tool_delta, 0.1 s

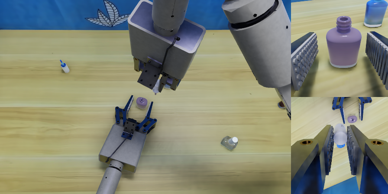R 31 497 203, 0 100 1, -88 -1 48, 14. L -2 751 238, 29 33 90, 95 0 -31, 51. Camera 777, 2 95 33, 100 -2 0

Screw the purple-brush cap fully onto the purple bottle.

R500500500500500500486 L500501499500500500462
